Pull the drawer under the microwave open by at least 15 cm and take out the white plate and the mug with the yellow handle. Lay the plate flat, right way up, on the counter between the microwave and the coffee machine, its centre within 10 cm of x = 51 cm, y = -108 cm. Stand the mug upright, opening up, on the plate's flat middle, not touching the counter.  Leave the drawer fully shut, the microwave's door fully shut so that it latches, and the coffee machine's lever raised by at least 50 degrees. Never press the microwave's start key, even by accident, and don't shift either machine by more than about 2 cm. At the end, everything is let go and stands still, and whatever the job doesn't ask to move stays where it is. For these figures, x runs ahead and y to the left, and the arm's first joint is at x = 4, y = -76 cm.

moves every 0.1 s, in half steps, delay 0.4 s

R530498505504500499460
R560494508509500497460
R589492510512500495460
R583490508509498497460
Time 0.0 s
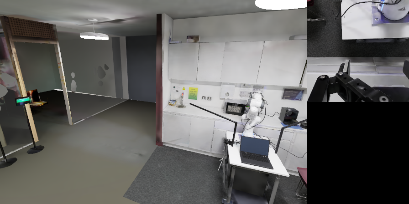C517 R931727841499595468409512539088e862663767

R589486508509498497460
R597484512509496497460
R607482513510496495460
R591484509507498496463
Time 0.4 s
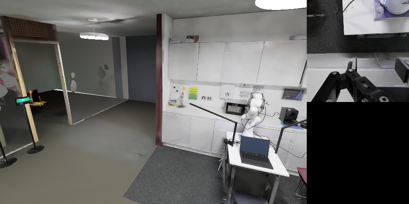C517 R937727842500596473409511540061e863662767

R594484507507498496472
R600484509508498494481
R609482512511496493492
R594486507508496494500
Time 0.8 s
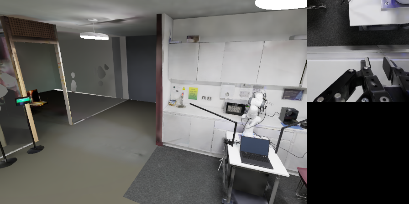C517 R948726843502598479409510541023e866660770

R596486508507496496500
R600484509507498496500
R607484511510498495500
R590486512507498496500
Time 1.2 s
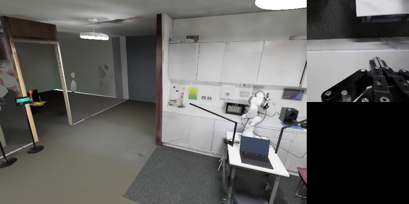C517 R960725845504599485410510542000e870659774

R590486514509498497500
R593486517511496497500
R603484518513496498500
R590486514511496497500
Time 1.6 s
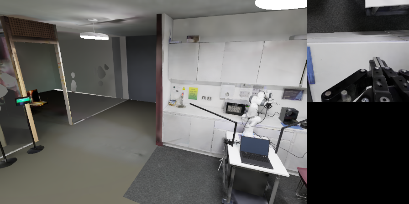C517 R973723845507599489410511542000e874657779

R594486515511498497500
R597486518511498497500
R605484519514496496500
R589486516509496497500
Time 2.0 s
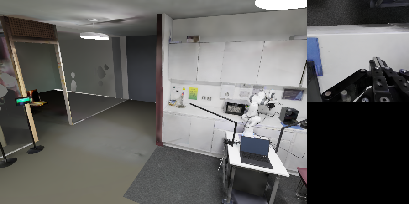C517 R985722847509599495410510542000e879656784

R592486515509496497500
R598486515512498495500
R609486514512498493500
R587488509508498494500
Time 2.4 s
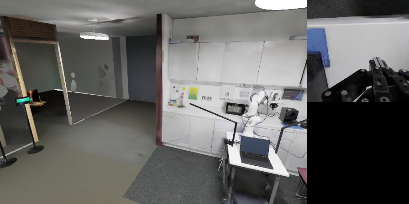C517 R997721848510599501410509542000e884655791

R590490506508496494500
R596490506510496495500
R603488504512496493500
R614490496519496491500
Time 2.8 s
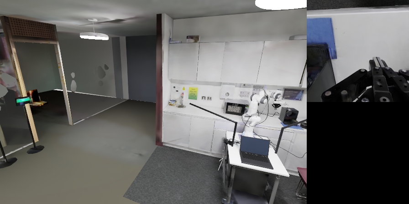C517 R999720850512599508410508543000e890656798

R618494496525496487500
R611494493525496487500
R610496489530498484500
R610496487534496483500
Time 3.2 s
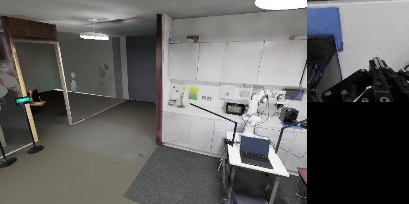C517 R999719850514598515410506543000e896657805

R596496487530496484500
R598498479532496484500
R602500480534496483500
R588498485530496484500
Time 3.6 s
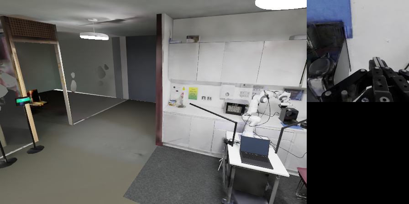C517 R999719850519594530410504543000e903660811

R589502481530496484500
R586500486530496484500
R581500487529496486500
R562498489520496489500
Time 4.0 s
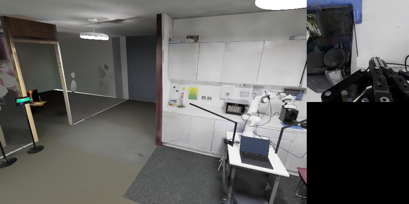C517 R999720847524585547410502543000e910663813

R550498492517494491500
R542494498517494493500
R538490499517494493500
R535492496514494494500
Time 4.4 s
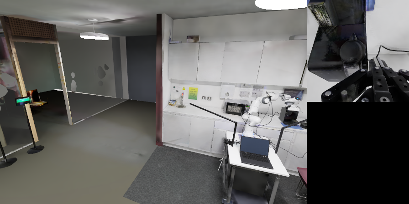C517 R999721843530575559410501544000e917666813

R532492497512492493500
R530492498512492493500
R528494498512492495500
R526494497512494495500
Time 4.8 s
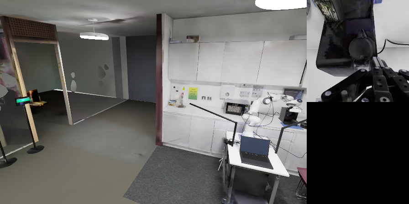C517 R999722842533569564411501545000e922669813

R523494499510494495500
R518492501507494496500
R511490503505494497500
R510490503503494497500
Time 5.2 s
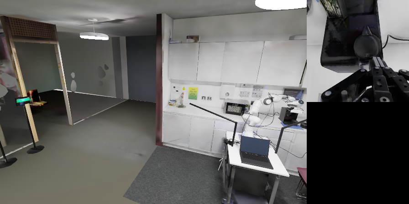C517 R999722841534565568410500544000e925671812

R507490504503494497500
R506490502503494497500
R504492501502494499500
R504496499
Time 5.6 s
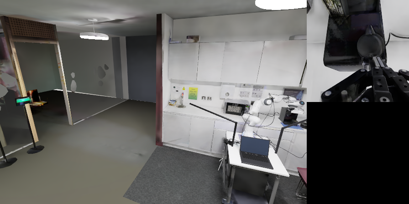C517 R999722841534563570410500544000e927672812

hold
hold
hold
hold
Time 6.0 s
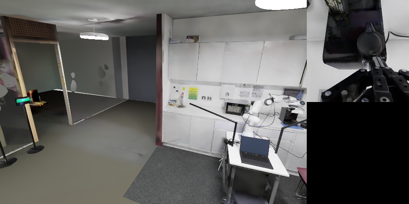C517 R999721841533562571409500542000e927673811

hold
hold
hold
R507518519
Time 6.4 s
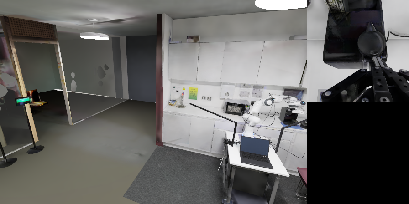C517 R999721841533562571409500541000e929674811

R515538540
R523554557500498500500
R533566564
R538554555
R537536544
R533518535497504495500
R531504530497504495500
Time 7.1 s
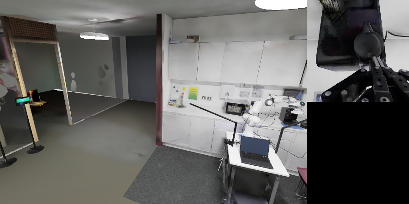C517 R999726847530561573408498539000e930675812

R527498523497504495500
R522496517497506497500
R520494518497506497500
R520490518497506497500
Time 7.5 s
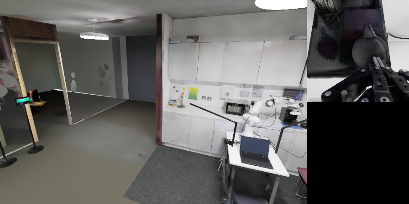C517 R999732854529561574407498538000e934679815

R519484520497506497500
R517478520498506499500
R517470520498506499500
R515464519498506499500
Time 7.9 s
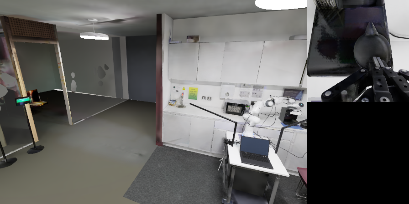C517 R999731854529561574407499537000e935680815

R516452524
R513442525498506501500
R516436532497504503500
R516436538497504503500
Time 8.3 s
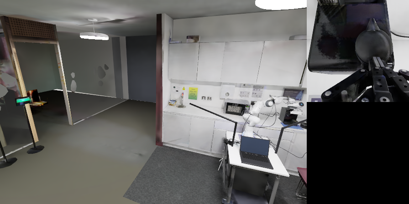C517 R999729855530561573407500537000e935680815

R520448546496504505500
R523462549494504505500
R519480535494502505500
R513492520494502505500
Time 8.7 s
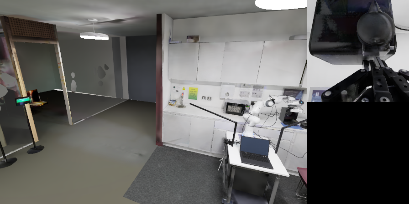C517 R999720858532560574408501538000e935681815

R491498483494502505500
R470500453496504505500
R456496437497504503500
R453496442
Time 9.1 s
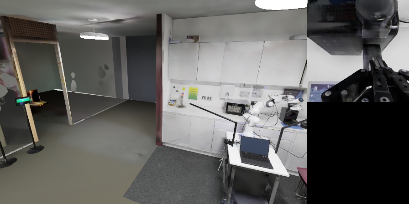C517 R999714864532560574408501538000e937683816

R445494446
R445496454
R446500459
R448502464
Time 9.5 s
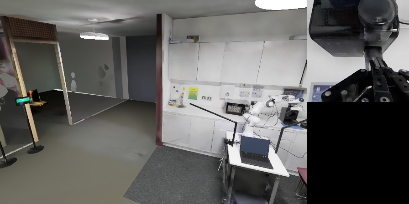C517 R999714859532560573408501540000e936682815

R453504469
R458504473
R459506475
R461506478
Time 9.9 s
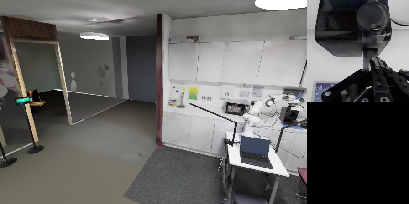C517 R999712853533560573408501540000e932677813

R463504478
R465504479
R467504484
R470506487
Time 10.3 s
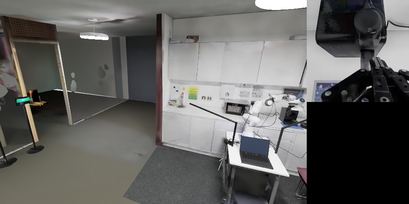C517 R999712850532560573408501540000e929674812

R473506492
R477506493
R477506493
R477506493
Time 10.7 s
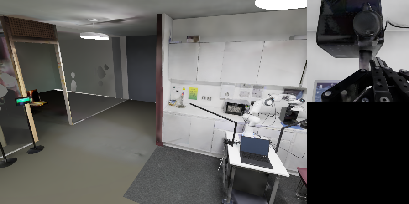C517 R999712848532560573408501540000e928673811

R480504496
R486500498
R492500498
hold
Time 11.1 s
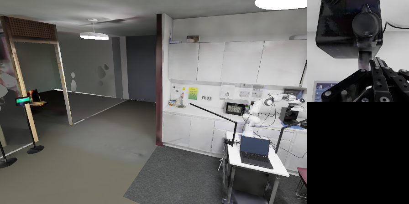C517 R999712847532560573408500540000e927672811

R504502499
R506502500
R508502500
R508500500
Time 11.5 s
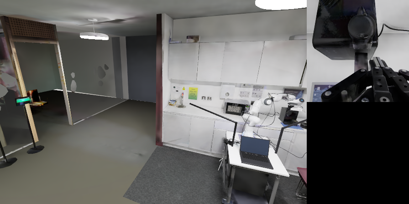C517 R999712847531561573408500539000e925671811

R508500500
R508500500
R508500500
R508500500
R506500502
R506500502
R504502501
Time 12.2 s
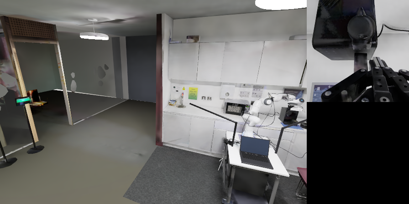C517 R999712847531561573408500539000e925671811

R504502501
R504502501
hold
hold
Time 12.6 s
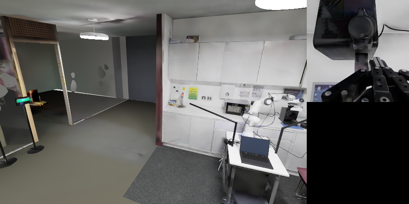C517 R999712847532561572408501540000e925671811

hold
hold
hold
hold
hold
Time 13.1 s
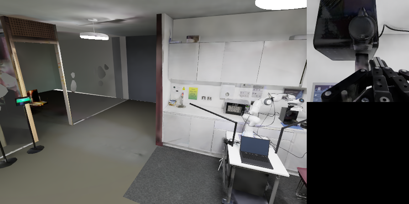C517 R999713847532562572408501540000e925671811

R474504511498500501500
R448512522496502501500
R419518532494502500500
R416514531
R399512532498502501500
R389514528497502503500
R379520528497504503500
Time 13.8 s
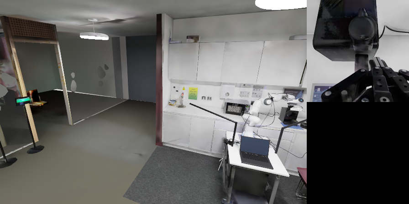C517 R999714848533563571408502540000e923670811

R393518524
R389520528499504504500
R385522528498504506500
R378526530496504505500
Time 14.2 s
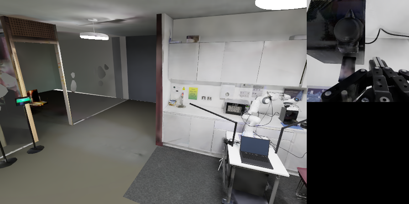C517 R999716854534565568409505541000e914665811

R392520526498504506500
R390520526498504506500
R386522526498504506500
R379526528496504505500
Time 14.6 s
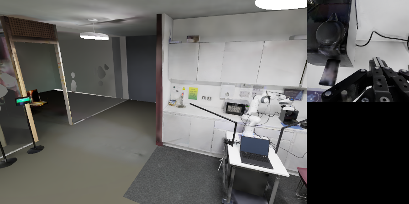C517 R999718858536567565410507542000e904660808

R394524525
R393524524499502504500
R391526524497504503500
R383530528494504505500
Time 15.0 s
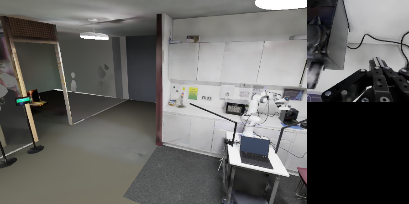C517 R999720863536569563410508544000e895657803

R397526523496504505500
R395524523497504503500
R393526522497504503500
R384530524497504503500
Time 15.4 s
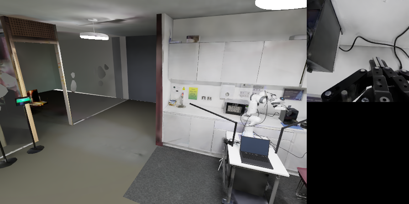C517 R999722868537570561411509544000e888655799

R401526518496504505500
R399528518496504505500
R397528517495504503500
R390532519495506503500
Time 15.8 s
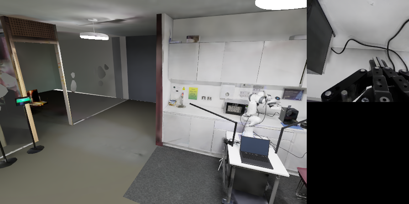C517 R999725873538572558411510545000e881655795

R405530511495504503500
R405530509495506503500
R404530507493506502500
R397532511493506502500
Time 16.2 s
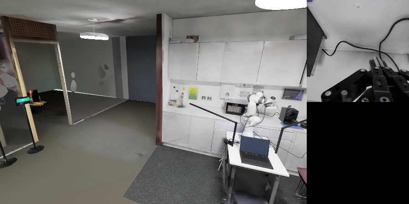C517 R999727879539573557412511546000e875655792

R412530507493506502500
R411530505493506502500
R411532505493506502500
R403534509491508502500
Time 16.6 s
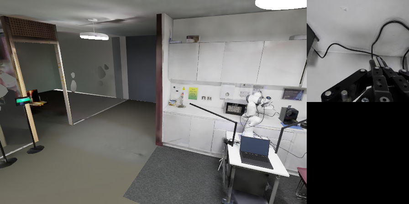C517 R988729884539574554412512547000e869655790

R418530503493508502500
R418530503494508500500
R418530503492508500500
R410534507492508500500
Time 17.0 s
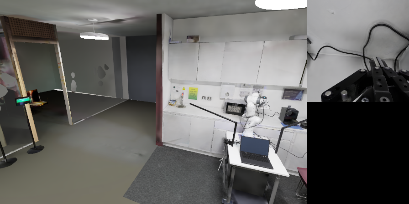C517 R977732889539576552413513547000e863656789

R427530499492508500500
R427530501492508500500
R428530504492508500500
R419532511492510500500
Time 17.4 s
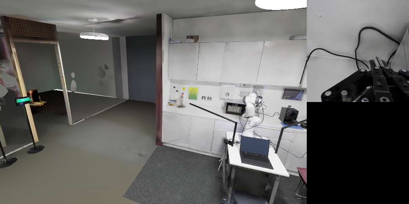C517 R965734895540577549413514548000e857658789

R437530502492508500500
R438530504492508500500
R437530508494508500500
R430532517494508500500
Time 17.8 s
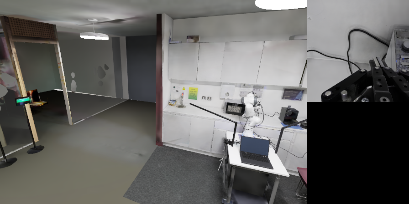C517 R954737900540578547414516548000e851659790

R445528509494508500500
R447528511494508500500
R449526518496508499500
R441526528496506499500
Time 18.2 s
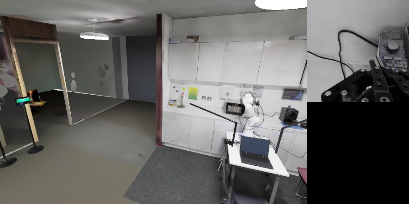C517 R943739906541579546414516548000e847661791

R456522522496506499500
R458520529496506499500
R459522534498506499500
R454526543498506501500
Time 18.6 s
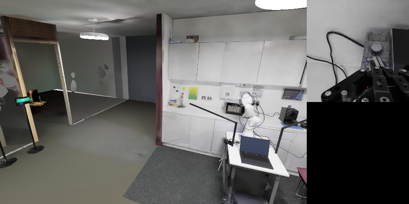C517 R933742912541580545414517548000e845662792

R462526535498506501500
R467524532498506501500
R476522526498506501500
R479520523498506501500
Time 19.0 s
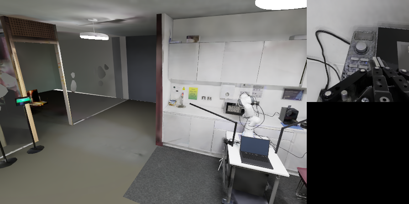C517 R924744919541579545414517548000e842663795

R484518518498506499500
R490518514496506499500
R493516508496506499500
R496516505496506501500
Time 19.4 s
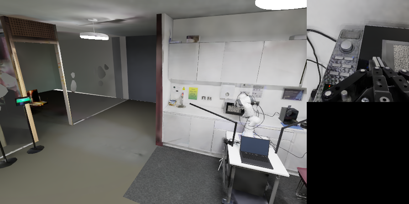C517 R917746925541580545414517548000e841663798

R498516501498506501500
R498516501496506501500
R498516499496506501500
R501516498496506499500
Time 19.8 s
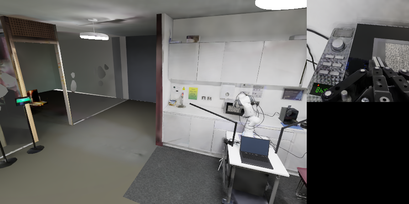C517 R913747929541579545414517549000e841663801

R506514493496506499500
R510514488496506499500
R512514487496506499500
R512512487496506501500
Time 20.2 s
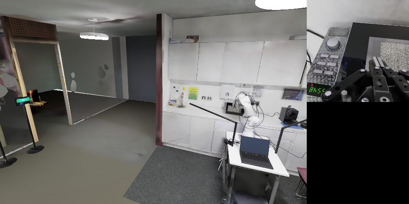C517 R911747932541579545414517549000e841663802

R512512487496506501500
R510512486496506501500
R506510487
R501508490
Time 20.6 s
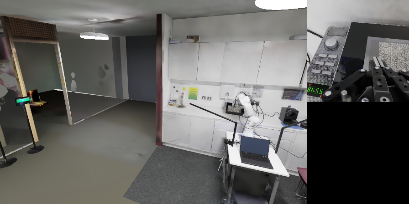C517 R911748932541579545414517549000e841663803

R500506492
R500502494
R501500496
R501498496
